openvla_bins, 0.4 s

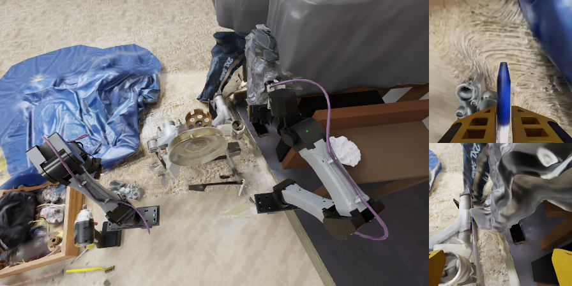R 188 -130 745, -7 -48 88, 99 -11 2, 93. L -572 155 1033, -8 48 87, 4 -87 49, 9. Camera 1107, -2 -47 -88

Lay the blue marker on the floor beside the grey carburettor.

128 128 128 128 128 128 255 165 109 148 126 118 123 0
